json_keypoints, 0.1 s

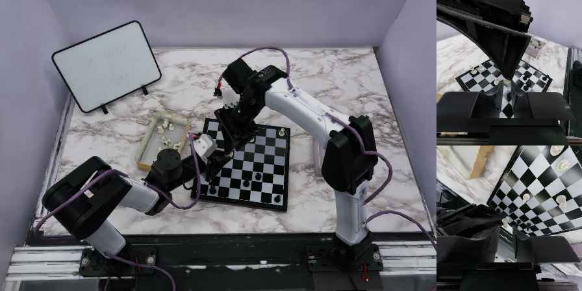R 279 -6 133, -8 41 -91, 47 -79 -39, 33. L 261 13 112, 54 -84 -10, -83 -55 10, 19. Camera -169 45 953, 48 -1 -88, -2 -100 1
{"right": {"points": [288.8, -54.5, 242.7, 266.7, 15.3, 144.0, 291.7, -26.7, 123.0]}, "left": {"points": [196.1, 113.5, 123.0, 244.8, 2.5, 113.5, 277.1, 23.8, 109.6]}}

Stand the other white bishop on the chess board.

{"right": {"points": [291.1, -49.9, 243.0, 269.6, 20.2, 144.4, 294.6, -21.7, 123.5]}, "left": {"points": [196.1, 113.5, 123.0, 252.6, 7.7, 112.5, 269.2, 18.6, 110.6]}}
